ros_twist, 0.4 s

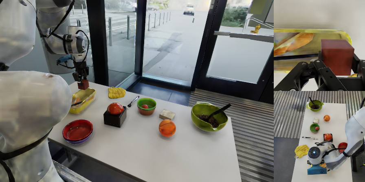R 574 336 127, 0 0 -100, 99 11 0, 49. Camera -116 -325 599, 80 32 -50, 39 -92 3

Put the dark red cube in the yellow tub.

twist: {linear: {x: -0.001, y: -0.001, z: -0.001}, angular: {x: 0.00, y: 0.00, z: 0.00}}
gripper: {position: 0.009}
